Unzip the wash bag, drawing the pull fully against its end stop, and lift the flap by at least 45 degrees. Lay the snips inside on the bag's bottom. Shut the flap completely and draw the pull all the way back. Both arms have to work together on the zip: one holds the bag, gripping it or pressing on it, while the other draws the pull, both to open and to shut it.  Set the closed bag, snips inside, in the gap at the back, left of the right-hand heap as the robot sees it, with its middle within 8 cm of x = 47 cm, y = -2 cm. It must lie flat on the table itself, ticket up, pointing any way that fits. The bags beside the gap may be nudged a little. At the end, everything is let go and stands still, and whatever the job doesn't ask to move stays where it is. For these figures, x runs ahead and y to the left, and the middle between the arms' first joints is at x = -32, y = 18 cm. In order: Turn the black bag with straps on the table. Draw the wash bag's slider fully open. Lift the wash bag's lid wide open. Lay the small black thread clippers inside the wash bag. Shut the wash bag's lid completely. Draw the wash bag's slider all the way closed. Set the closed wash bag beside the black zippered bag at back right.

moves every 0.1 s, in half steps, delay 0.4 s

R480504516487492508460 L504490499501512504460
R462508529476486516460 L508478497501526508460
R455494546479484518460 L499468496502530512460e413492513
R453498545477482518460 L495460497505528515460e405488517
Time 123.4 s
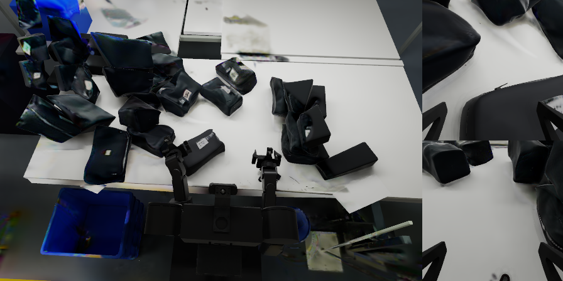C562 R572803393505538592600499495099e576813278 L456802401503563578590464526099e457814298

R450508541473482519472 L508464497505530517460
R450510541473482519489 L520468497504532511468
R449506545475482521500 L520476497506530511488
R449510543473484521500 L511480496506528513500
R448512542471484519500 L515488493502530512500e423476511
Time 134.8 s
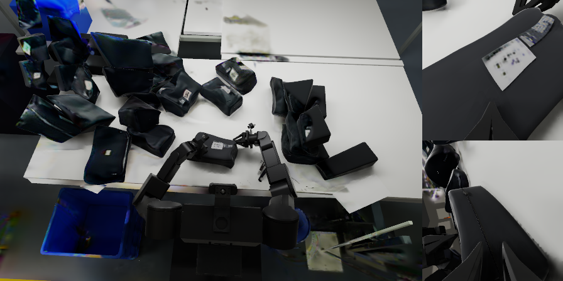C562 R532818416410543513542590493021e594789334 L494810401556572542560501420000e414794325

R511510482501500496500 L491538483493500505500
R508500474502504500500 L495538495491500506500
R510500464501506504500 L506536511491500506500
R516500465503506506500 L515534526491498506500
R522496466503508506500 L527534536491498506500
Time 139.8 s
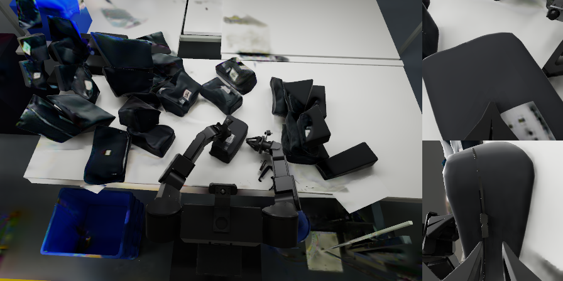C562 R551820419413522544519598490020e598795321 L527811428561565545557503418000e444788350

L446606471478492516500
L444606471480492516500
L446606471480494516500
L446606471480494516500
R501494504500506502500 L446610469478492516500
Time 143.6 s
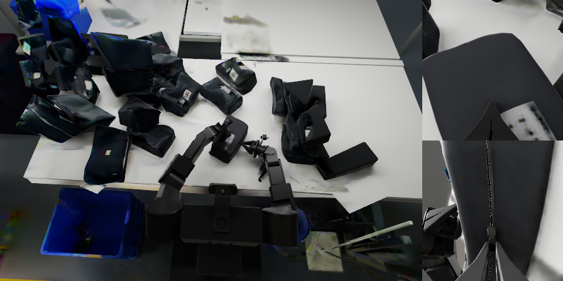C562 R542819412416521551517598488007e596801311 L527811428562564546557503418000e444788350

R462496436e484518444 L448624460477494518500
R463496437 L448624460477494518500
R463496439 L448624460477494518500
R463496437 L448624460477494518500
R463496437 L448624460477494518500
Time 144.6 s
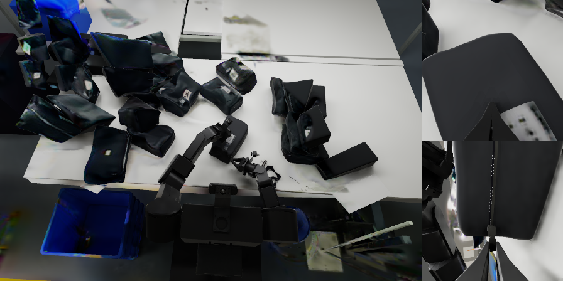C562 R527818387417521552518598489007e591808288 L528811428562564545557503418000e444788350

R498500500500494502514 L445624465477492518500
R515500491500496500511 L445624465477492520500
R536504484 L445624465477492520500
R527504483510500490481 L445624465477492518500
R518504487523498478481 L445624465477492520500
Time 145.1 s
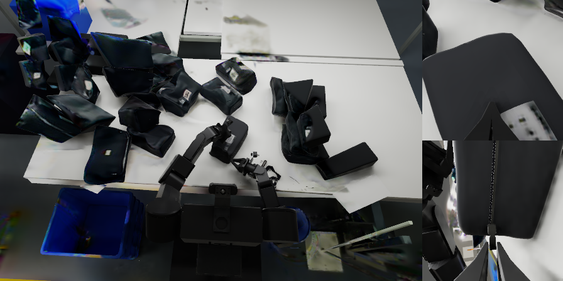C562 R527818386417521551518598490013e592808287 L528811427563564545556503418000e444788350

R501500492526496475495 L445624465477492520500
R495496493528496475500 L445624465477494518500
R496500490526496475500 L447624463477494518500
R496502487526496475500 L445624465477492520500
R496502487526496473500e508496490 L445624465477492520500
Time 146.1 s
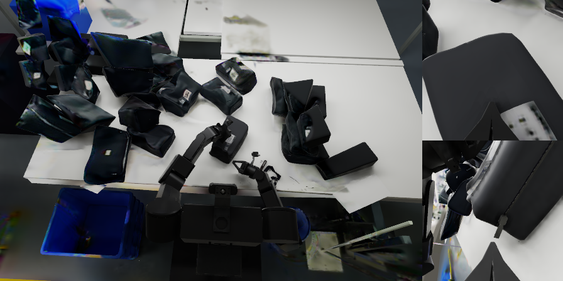C562 R529816383422525558547585525000e597806284 L528811428562564545557503418000e444788350

R496502487526496475500 L447624463477494518500
R496502487524494475500 L447624463477492518500
R496502489524496475500 L447624463477492520500
R496498490526496475500 L447626463477494520500
R494500487526494475500 L447624463477494518500
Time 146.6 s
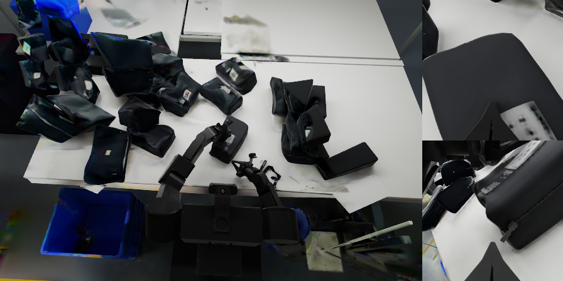C562 R528815383428525565563563545000e598805283 L528811428562564545557503418000e444788350

R494500489526496475500 L447624463477494518500
R496502490526496477500 L445624463477494520500
R494502489526496477500 L445624465477494520500
R496504490524496475500 L445624465477494518500
R494502489524496475500 L445624465477494518500
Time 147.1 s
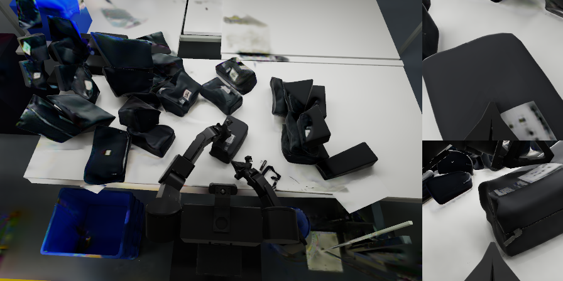C562 R527814382433524570573534559000e600804283 L527811428562564546557503418000e444788350

R484502501515496483500 L445624465477492520500
R475502508505496493500 L445626465477492520500
R474502517 L447624463477494518500
R479498522 L447624463477494518500
R483502519 L447624465477494518500
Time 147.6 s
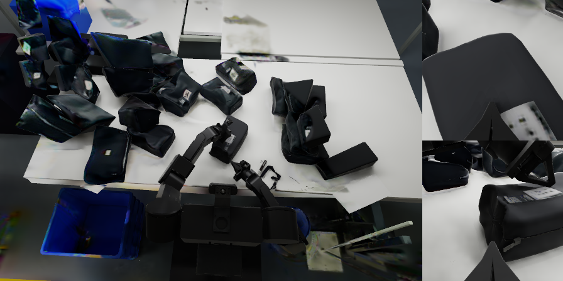C562 R525813382436520574576504564000e601804283 L527811428562564546557503418000e444788350

R489508518 L447624463477494518500
R491508520 L445624465477494520500
R492504522 L445624465477494518500
R491506520 L445624465477492518500
R491506518e486506515 L445624465477492520500
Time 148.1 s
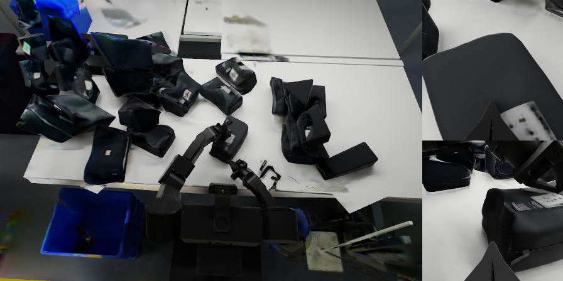C562 R522813384436520574576501565000e599805286 L527811428562564546557503418000e444788350

R492506512 L447624463477494518500
R495502509 L447624463477494518500
R501502508 L447624465477494520500
R503502508 L447626463477494518500
R503502508 L447624463477494518500
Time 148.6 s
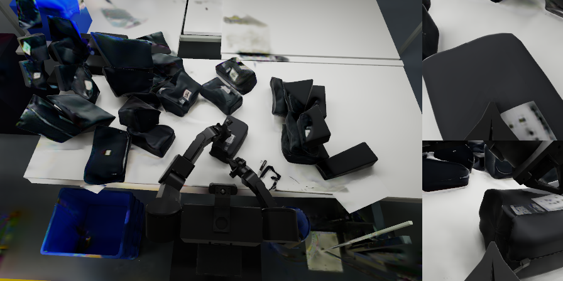C562 R520814387435520574575501566000e597805289 L527811428562564546557503418000e444788350

R503502508 L447624463477494520500
R501502508 L447624463477494520500
R501500506 L447624463477494518500
L447624463477494518500
L447624463477494518500
L447624465477494518500
R510502510502498500500 L447624465477494520500
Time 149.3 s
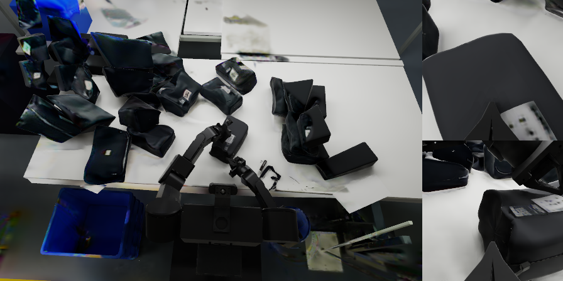C562 R520814388436520574576501565000e596806290 L527811428562564546557503418000e444788350

R520502521 L445624465477492518500
R528502530 L447624465477494518500
R528502530 L447626463477494520500
R531488517 L445624463477494520500
R537472512 L447624463475494519500
R540454507503504495500 L447626463475494519500
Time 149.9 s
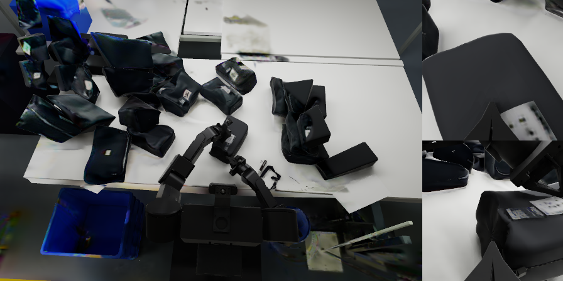C562 R520814390434519573574500567000e597805291 L527811428562563546557503418000e444788350

R542442507506504497500 L447624463475494519500
R530436511506504499500 L447626463475494521500
R519432513508504501500 L447626463475494521500
R509446484509504503500 L447626463475494519500
R504466453507504503500 L447624463477494518500
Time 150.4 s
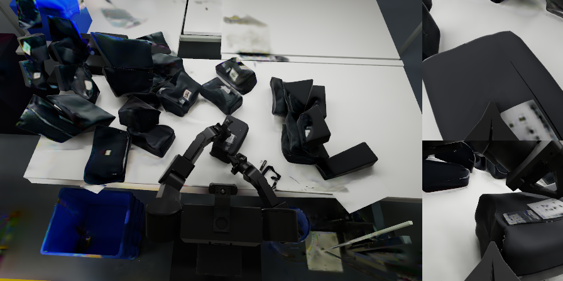C562 R522811390433522571573502568000e599804293 L527811428562563546557503418000e444788350

R501488449 L447626463475494521500
R518528454 L447626463475494521500
R543542470 L447624463475494519500
R560560471 L447624463475494519500
R554566505493502495500 L447624463475494521500
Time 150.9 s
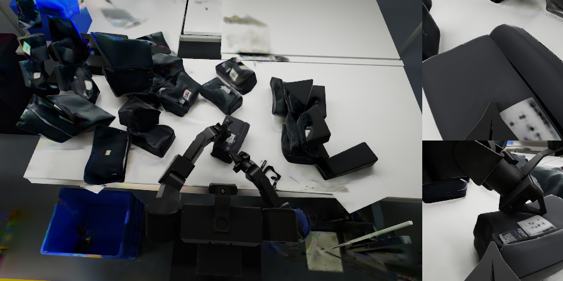C562 R524801388435519574575500566000e601804291 L527811428562563546557503418000e444788350

R539554538495500495500 L447624463475494521500
R535536559 L447624463477494518500
R502520560 L447624463477494518500
R472518552 L447624463475494521500
R457510532 L447624463475494521500
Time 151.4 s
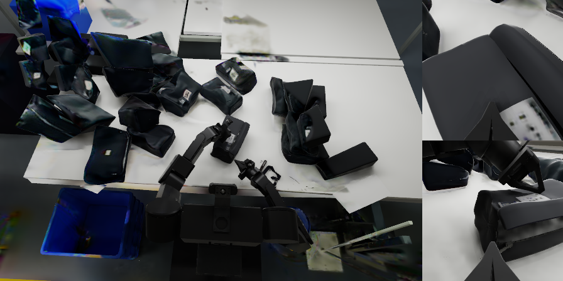C562 R531811384434519573574500567000e606801285 L527811428562563546557503418000e444788350

R470484511 L447624463477494518500
R494468499 L447624463477494518500
R494448499e496502499 L447624463475494519500
R490434502e494502503 L447624463477494518500
R485436509505500505500 L447624463477494518500
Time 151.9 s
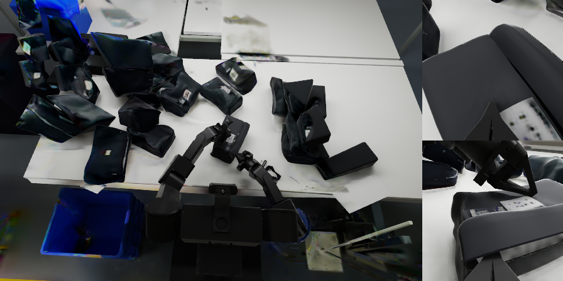C562 R530814396435520573575499567000e602802295 L527811428562563546557503418000e444788350

R471440511505500505500 L447624463475494519500
R471456509505498505500 L447624463475494519500
R476468504505498505500 L447624463477494518500
R511484482 L447624463477494518500
R534488464505498505500 L449624462477494518500
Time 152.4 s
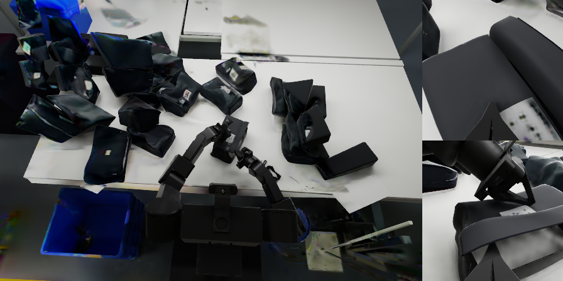C562 R529807397436524573575499566000e601802297 L527811428562563546557503418000e444788350

R546488451505498505500 L447626463475494519500
R547500465499484492535 L449624462475494519500
R535506480496470487535 L447624463477494518500
R541504501497468480526 L449624462477494518500
R544510507495470481507 L449624462477494518500
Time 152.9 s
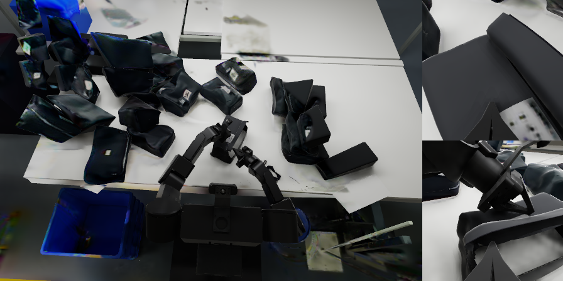C562 R530803396435520573575500566000e602802297 L527811428562563546557503418000e444788350

R539516503493470481500 L449624462477494518500
R539520501491470481500 L449624462475494519500
R541516503491470481500 L449624462477494518500
R543514505493470481500 L449624462477494518500
R543514505493470483500 L448624460477494518500
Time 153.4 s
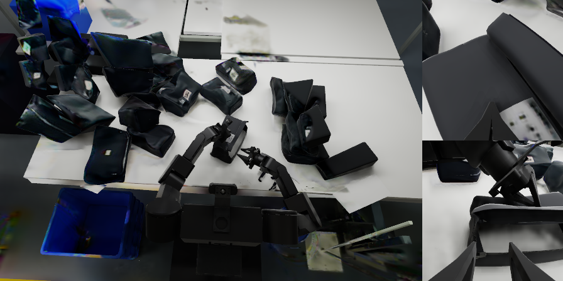C562 R537803391420529553554495584035e616791302 L527811428562563546557503418000e444788350

R543514505491472483500 L448626460477494518500
R543514505491472483500 L448624460477494518500
R543514505491472483500 L448624460475494519500
R544516507493472483500 L448624460477494518500
R538516506493472483500 L449624462477494518500
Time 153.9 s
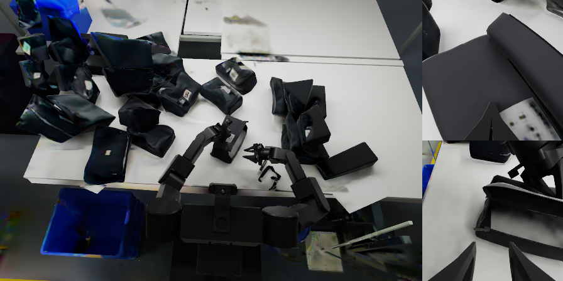C562 R544805390413544523523494597035e622778316 L527811428562563546557503418000e444788350

R530512507494470489500e479472554 L448624460477494518500
R521510504497468492500e489440563 L448624460477494518500
R519500505500468498500 L448624460477494518500
R532506494504462489500 L448624460477494518500
R534506486503462491500 L448624460477494518500
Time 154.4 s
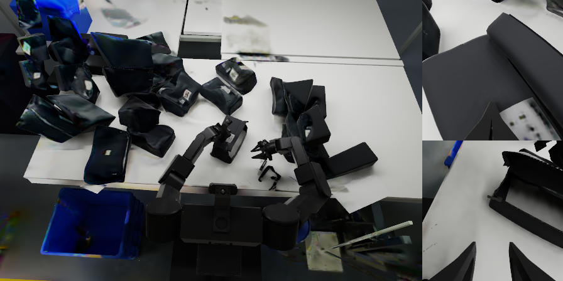C562 R555809389419559495492497600035e622767329 L527811428562563546557503418000e444788350

R546520484503460485500e485406551 L448624460477494518500
R544522484500462486500e477426545 L448624460477494518500
R551526489501464484500 L448624460477494518500
R539522491500466490500 L448624460477494518500
R527520491499464492500 L448624460477494518500
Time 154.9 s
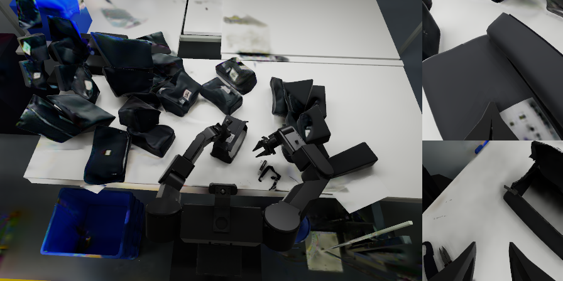C562 R559810390426561471460494591035e618748345 L527811428562563546557503418000e444788350

R528518495501464492500 L448624460477494518500
R532518496503466491500e463468531 L448624460477494518500
R530518495503466491500e461468531 L448624460477494518500
R532516496502464487500 L448624460477494518500
R516522497499480494500 L448624460477494518500
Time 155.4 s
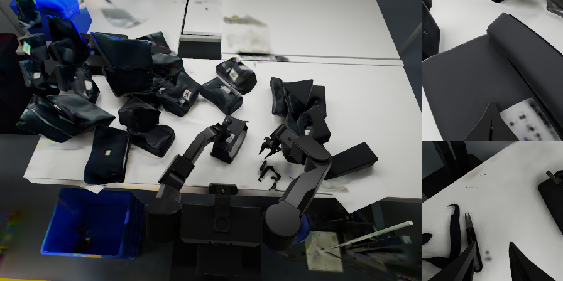C562 R570814389445568451431496572035e612736354 L527811428562563546557503418000e444788350

R507528495497494496500 L448624460477494518500
R505528493 L448624460477494518500
R506532487 L448624460477494518500
R503532483e485514507 L448624460477494518500
R502528486e485510507 L448624460477494518500
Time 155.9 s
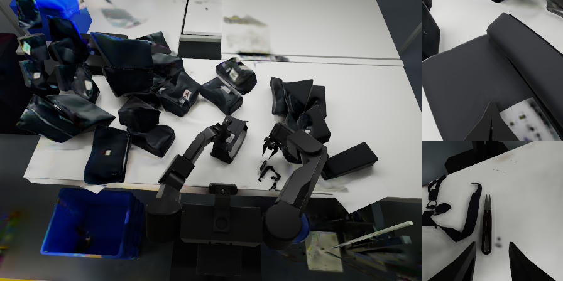C562 R575817390463573442415498552035e604732360 L527811428562563546557503418000e444788350

R505524491 L448624460477494518500
R503520493 L448624460477494518500
R501516492 L448624460477494518500
R500516486 L448624460477494518500
R498514486 L448624460477494518500
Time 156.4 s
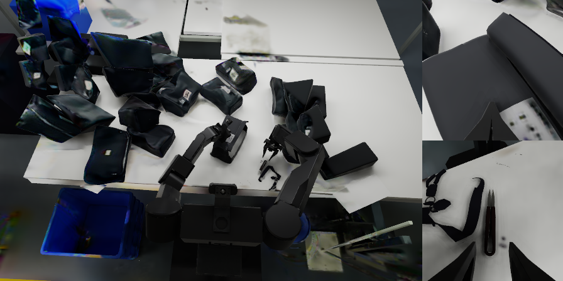C562 R576821389463572441415499552035e602734361 L527811428562563546557503418000e444788350

R498514486 L448624460477494518500
R498514486 L448624460477494520500
R498514486 L448624460477494518500
R498510490 L448624460477494518500
R497504494 L448624460477494518500
L448624460477494518500
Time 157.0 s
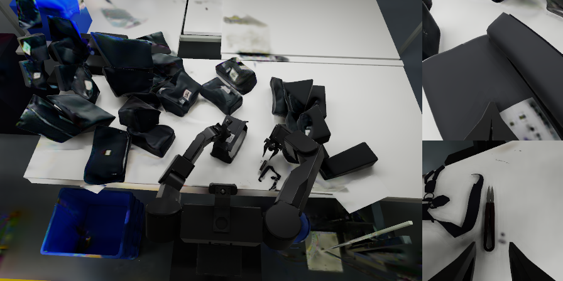C562 R577822390463573442415499552035e601734361 L527811428562563546557503418000e444788350

L448624460477494518500
L448624460477494518500
R497516496 L448624460477494518500
R497532492 L448624460477494518500
R496542489498504500500 L448624460477494518500
R500542490 L448624460477494518500
R502522500 L448624460477494518500
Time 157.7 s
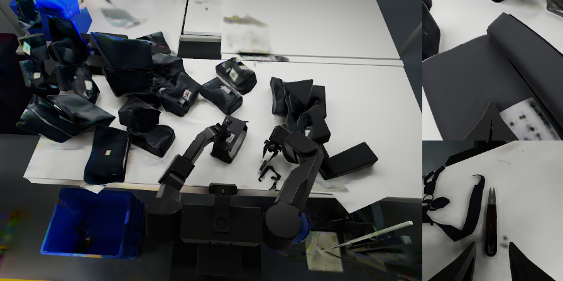C562 R576824388463572441415499552035e601736361 L527811428562563546557503418000e444788350

R499504506 L448624460477494518500
R499500506502502502494 L448624460477494518500
R499500506502502502494 L448624460477494518500
R499500504502504500488 L448624460477494518500
R500500502500502500488 L448624460477494518500
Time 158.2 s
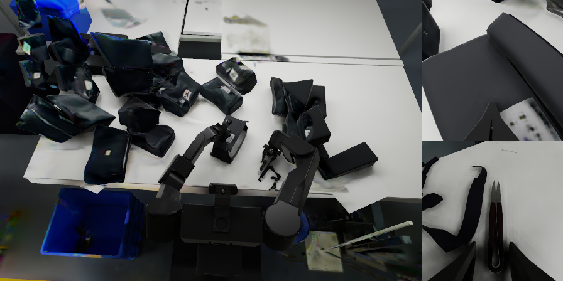C562 R576832386464571440415501552035e599741361 L527811428562563546557503418000e444788350

R500500500500500500488 L448624460477494518500
R502500500500500500490 L448624460477494518500
R500500498500500500491 L448624460477494518500
R502500500500500500492 L448624460477494518500
R500500498500500500495 L448624460477494518500
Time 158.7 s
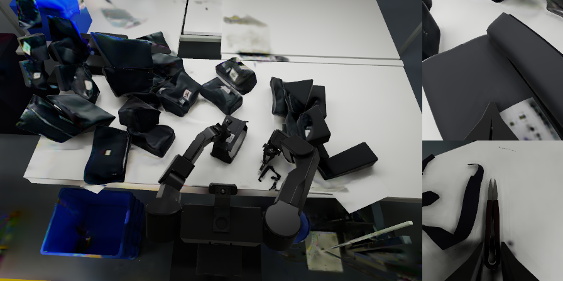C562 R576832387463572441415500553017e599741361 L527811428562563546557503418000e444788350

R502500500500500500495 L448624460477494518500
R500466498500500500504 L448624460475494519500
R500432498 L448624460477494518500
R493420505500508502500 L448624460477494518500
R497428515500520498500 L448624460477494518500
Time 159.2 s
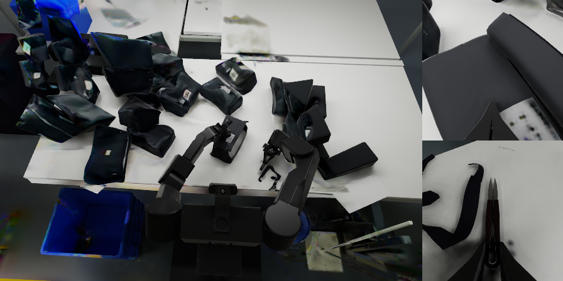C562 R576832387463572441415500553015e600740361 L527811428562563546557503418000e444788350

R491452508495528495500 L448624460477494518500
R487464504491532495500 L448624460477494518500
R490462510493532495500 L448624460477494518500
R492460514495534495500 L448624460477494518500
R490458514495536495500 L448624460477494518500
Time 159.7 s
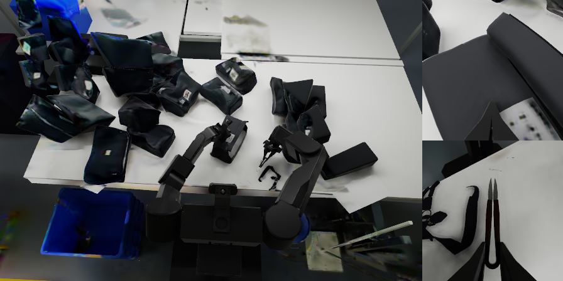C562 R574821386459571443422505562015e604733360 L527811428562563546557503418000e444788350

R490460514495536495500e522478488 L448624460477494518500
R488462512495534497500e524484486 L448624460477494518500
R496462513496532490500 L448624460477494518500
R490460514495536497500 L448624460477494518500
R490470510494538499500 L448624460477494518500
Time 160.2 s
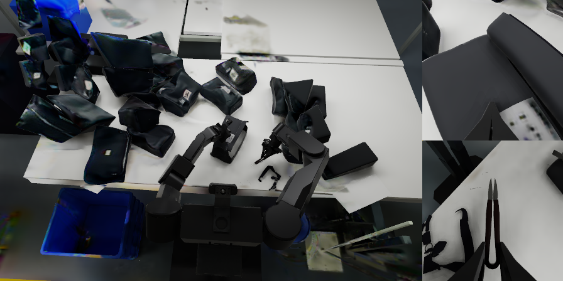C562 R569815387446568452447517583015e607732358 L527811428562563546557503418000e444788350

R493482509491540495500e522484484 L448624460477494518500
R509484519492542491500e505430503 L448624460477494518500
R533486513492534475500 L448624460477494518500
R513474506491534485500 L448624460477494518500
R501486492486528488500 L448624460477494518500
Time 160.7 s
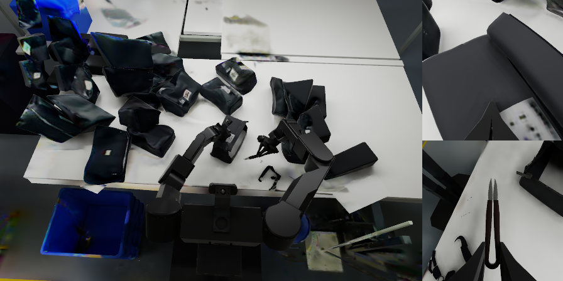C562 R561806388434567465476526594015e614733353 L527811428562563546557503418000e444788350

R498490486483526493500e518480485 L448624460477494518500
R497488494483528495500e525492479 L448624460477494518500
R494482499482532501500 L448624460477494518500
R493492493480528500500 L448624460477494518500
R493490493481526497500e524500477 L448624460477494518500
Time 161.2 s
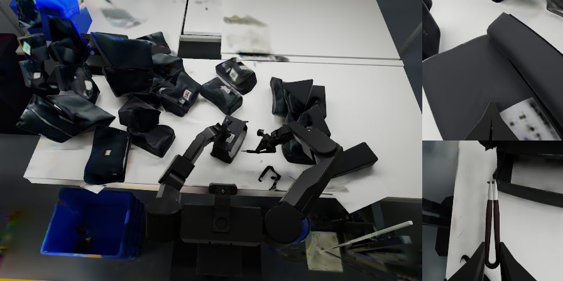C562 R560803391432571480512537592015e614720354 L527811428562563546557503418000e444788350

R492480501482530499500e535506469 L448624460477494518500
R486478500481532507500 L448624460477494518500
R486496490480528501500 L448624460477494518500
R484496493480528501500e526514475 L448624460477494518500
R488490492478528502500e535520467 L448624460477494518500
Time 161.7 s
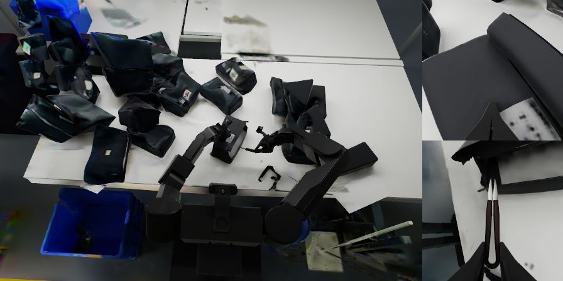C562 R558802393430570488539551577015e617719351 L527811428562563546557503418000e444788350

R486486498481532505500 L448624460477494518500
R483490495482528503500 L448624460477494518500
R479486498482528503500e521514478 L448624460477494518500
R484486499480530501500e524522474 L448624460477494518500
R482486499481532505500 L448624460475494519500
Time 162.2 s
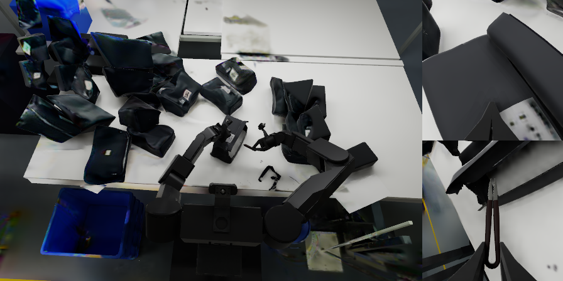C562 R555801395427568497558564550015e623722345 L527811428562563546557503418000e444788350

R483492495482528501500 L448624460475494519500
R482486499482528503500e521544472 L448624460477494518500
R482484499483530505500e524570463 L448624460477494518500
R483490497481530505500 L448624460477494518500
R487486498492516503500 L448624460477494518500
